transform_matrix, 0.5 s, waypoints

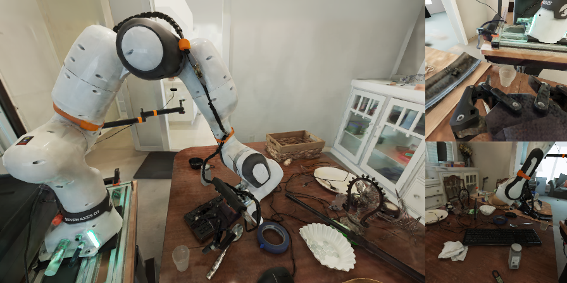R 296 -161 100, -87 -15 -48, -17 99 0, 86. Camera 238 -499 609, 28 85 -45, 95 -32 -1
matrix: -0.468 -0.171 -0.867 0.296 -0.082 0.985 -0.150 -0.161 0.880 0.001 -0.475 0.100; gripper: 0.086

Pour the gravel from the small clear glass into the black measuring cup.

matrix: -0.473 -0.172 -0.864 0.297 -0.082 0.985 -0.151 -0.162 0.877 0.000 -0.481 0.098
